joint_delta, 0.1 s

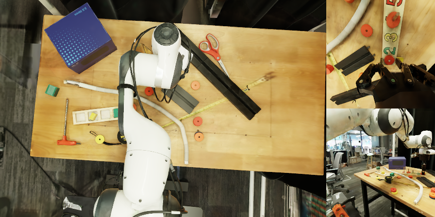R joints -4 62 3 -52 -4 113 63, 786 -33 29, -2 0 -100, 91 43 -1, 47. Camera 547 -51 1023, 6 1 -100, 12 -99 0

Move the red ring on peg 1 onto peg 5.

R500494500473499531501501
